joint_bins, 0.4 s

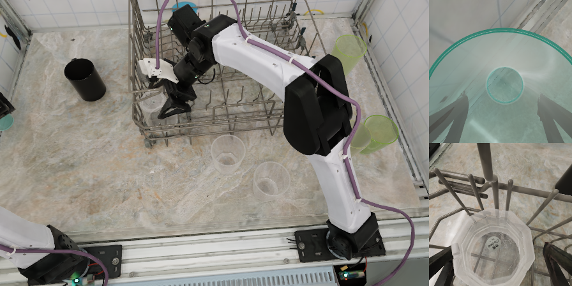R joints 36 133 118 -53 -45 -61, 349 104 125, -21 72 -66, 96 29 2, 85. L joints 29 104 71 -29 -6 -8, 368 539 73, 35 32 -88, 64 -76 -2, 71. Camera -48 -4 686, 44 -4 -90, -8 -100 0

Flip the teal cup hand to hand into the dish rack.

117 117 140 104 119 124 255 125 111 154 80 142 115 145
